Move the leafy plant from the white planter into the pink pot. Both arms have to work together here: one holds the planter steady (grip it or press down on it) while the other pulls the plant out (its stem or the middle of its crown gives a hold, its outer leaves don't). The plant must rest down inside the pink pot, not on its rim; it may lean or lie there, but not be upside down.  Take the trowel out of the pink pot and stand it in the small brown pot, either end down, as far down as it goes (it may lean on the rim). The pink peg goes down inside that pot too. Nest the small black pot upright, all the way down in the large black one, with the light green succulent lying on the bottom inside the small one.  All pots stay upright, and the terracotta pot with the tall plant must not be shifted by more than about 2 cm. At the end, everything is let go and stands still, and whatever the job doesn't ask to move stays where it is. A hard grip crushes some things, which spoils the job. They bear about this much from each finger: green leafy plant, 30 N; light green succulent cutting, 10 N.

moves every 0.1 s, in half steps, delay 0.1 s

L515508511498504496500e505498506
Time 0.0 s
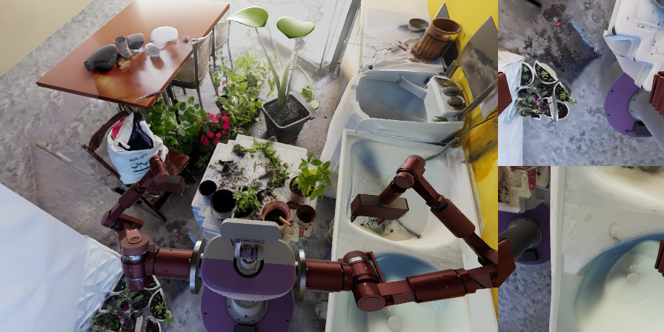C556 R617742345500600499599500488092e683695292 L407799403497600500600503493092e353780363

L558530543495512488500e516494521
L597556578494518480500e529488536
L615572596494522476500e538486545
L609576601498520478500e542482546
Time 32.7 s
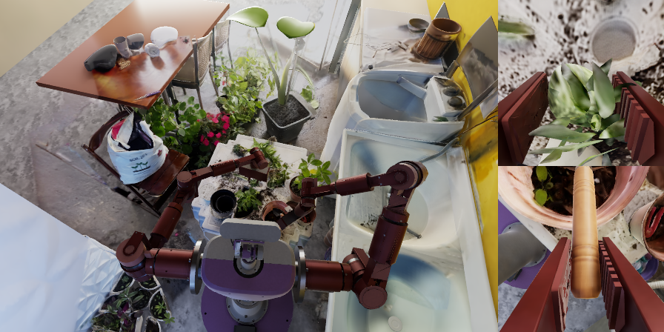C556 R553799368492599514585499553015e618655345 L511833441500600500594500466040e432750395

R500484502 L484478497
R500484500 L484476499
R500490500 L490486501
R500490500 L490486499
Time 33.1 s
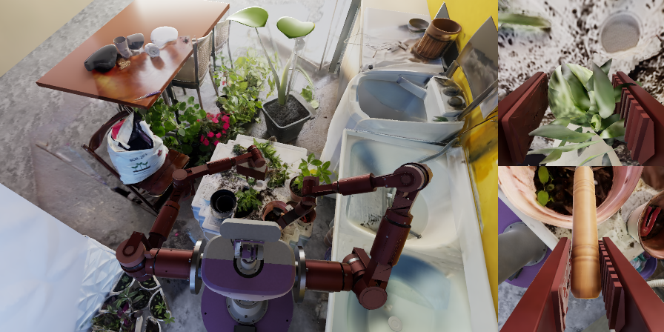C556 R553796368492599514585499553015e620654343 L508829440500600500594500466040e428748397

R500486500 L486482495
R498484500 L482480498
R498486500 L482478498
R500492500 L488486499
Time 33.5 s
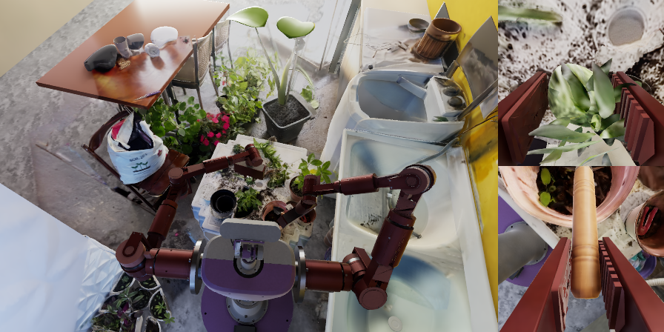C556 R553793368492599514585499553015e622654341 L505825440500600500594500466040e424747398

R500490500 L488488499
R500486500e501490484 L484482497
R500484500e501490484 L482478498e478482506
R498484500 L482478498
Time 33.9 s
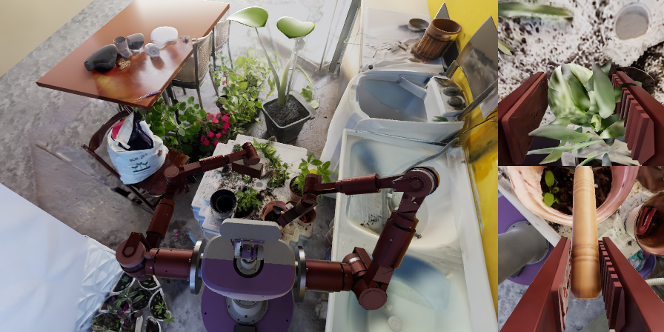C556 R553791367492599514585499553015e623653340 L502821439501600499594499466040e421745399

R500490500 L488486501
R500490500 L490486499
R500486500 L486480497
R500484500 L484478499
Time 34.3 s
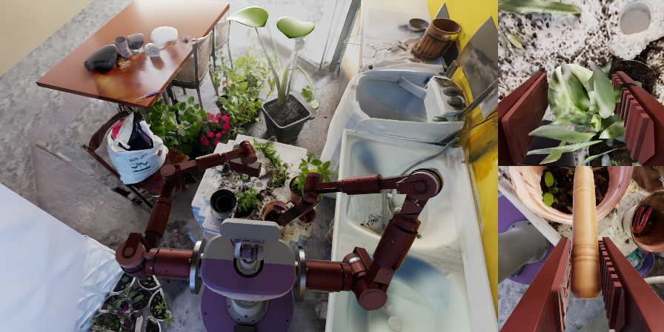C556 R553788367492599514585499553015e624652338 L499818439500600500594500466040e418743399

R500484500 L486476497
R500492500 L492486499
R498492500 L496484500
R500486500 L498476500
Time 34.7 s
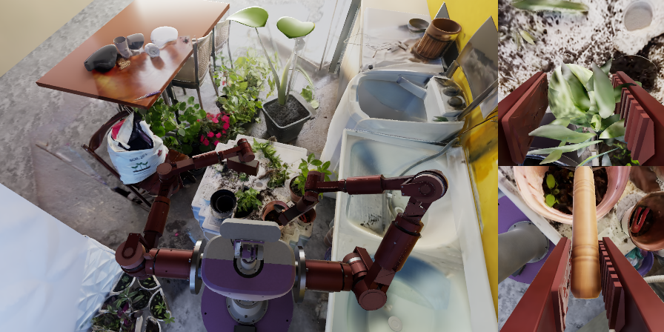C556 R553785367492599514585499553015e626652336 L497813439500600500594500466040e415740400

R500484500 L500472500
R500484500 L500472500
R500490500 L500482500
Re493494493 L500494500
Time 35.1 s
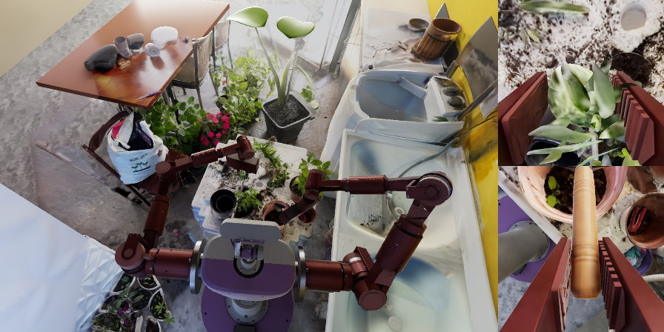C556 R553783367492599514585499553015e627651335 L497809439500600500594500467040e415738400

Re493494495
hold
hold
hold
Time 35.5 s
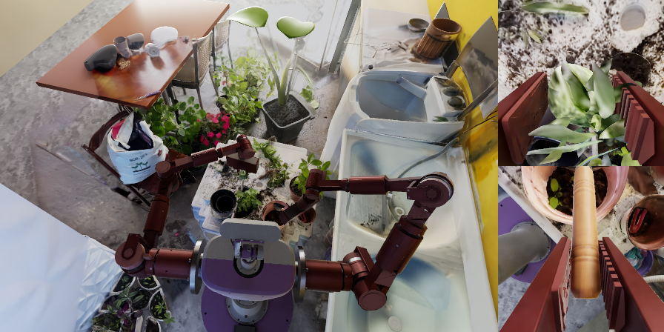C556 R553782367491599514585500553015e627651334 L497809439500600500594500467040e414739400

L495502492500502502500e496502500
L483510471498506502500e478512500
L467520449496512500500e452526498
L451526428498518500500e431536496
L442524413498520500500e421542491
